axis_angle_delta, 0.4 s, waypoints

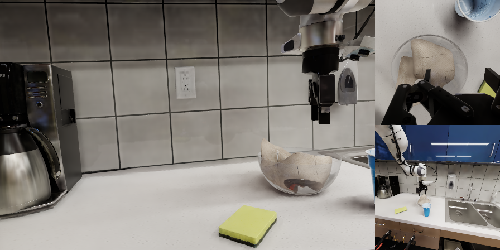R 524 -63 179, 0 0 -100, -89 46 0, 86. Camera 13 335 247, 98 -16 -10, -17 -98 -5

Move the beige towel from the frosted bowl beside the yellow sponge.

position: 6.2 -3.2 -6.0; rotation: -0.03 0.00 1.00 12.5; gripper: 8.7
